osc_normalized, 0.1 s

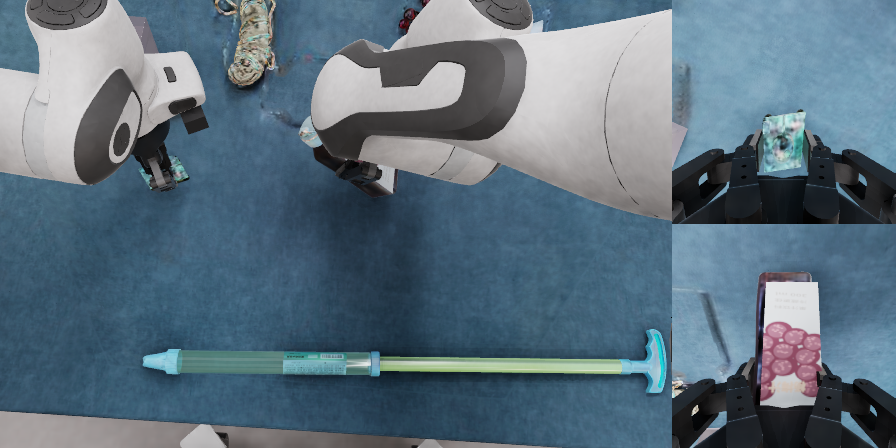R 491 -45 106, 2 37 -93, -100 4 0, 45. L 471 207 66, 0 0 -100, -89 -45 0, 34. Camera 101 -56 843, 37 3 -93, 7 -100 0

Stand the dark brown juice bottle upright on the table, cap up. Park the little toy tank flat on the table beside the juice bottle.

[0.002, -0.002, 0.010, 0.118, -0.007, 0.001, 0.89, 0.015, -0.083, -0.001, -0.001, 0.000, 0.079, 1.00]
